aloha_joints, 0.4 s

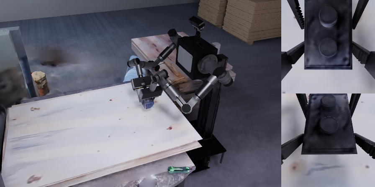R joints 150 -107 -99 -57 38 100 -58, 513 62 210, 0 65 -76, 100 0 0, 92. L joints -139 -83 141 -99 -57 97 21, 513 105 213, 0 -42 -91, -100 -1 0, 71. Torso joints 653. Base. Camera 1069 1515 1328, -28 -78 -56, -94 33 0
[-2.418, -1.447, 2.466, -1.727, -1.000, 1.699, 0.371, 0.77, 2.611, -1.866, -1.724, -0.998, 0.662, 1.750, -1.018, 1.00, 0.653, 0.000, 0.000, 0.000]

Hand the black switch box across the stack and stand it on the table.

[-2.418, -1.447, 2.466, -1.727, -1.000, 1.699, 0.371, 0.32, 2.610, -1.870, -1.726, -0.998, 0.653, 1.749, -1.016, 0.55, 0.653, 0.000, 0.000, 0.000]
